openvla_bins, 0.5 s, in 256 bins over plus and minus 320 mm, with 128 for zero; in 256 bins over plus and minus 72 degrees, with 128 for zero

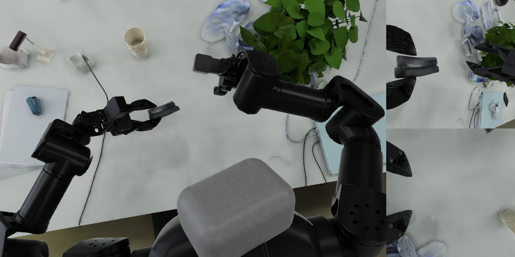R 83 -170 1030, -22 -6 97, 16 -99 -2, 59. L -120 -51 977, 72 -18 67, 38 91 -16, 38. Camera 1130, 0 -17 -98

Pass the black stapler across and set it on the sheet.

148 112 143 126 140 149 166 128 128 128 128 128 128 0
